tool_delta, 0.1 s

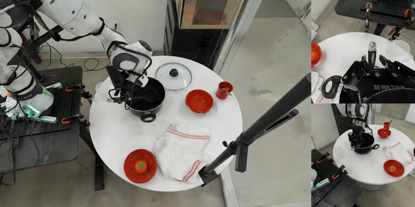R -201 802 538, -48 85 -23, -41 1 91, 55. Camera 939, 0 85 53, 100 0 0

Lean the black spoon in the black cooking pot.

R503502498499500500499
